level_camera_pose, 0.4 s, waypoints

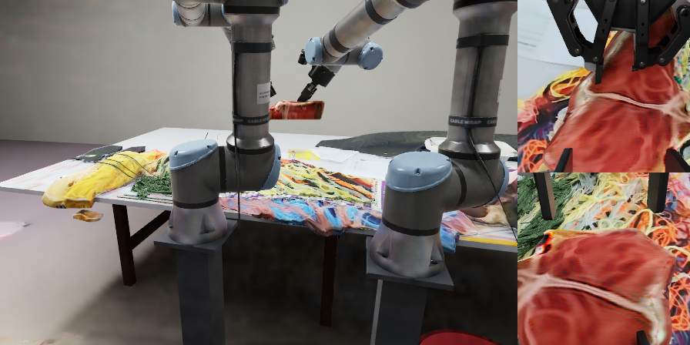R 130 155 1205, -55 82 15, 25 0 97, 33. L 47 108 1220, 51 86 -10, -17 -1 -99, 72. Camera 425, 0 31 95, 100 0 0
R532539551445582515525500597033 L512527555551586490483499401072

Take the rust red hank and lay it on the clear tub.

R568545568449584518532499595000 L509523556550586490483499401072
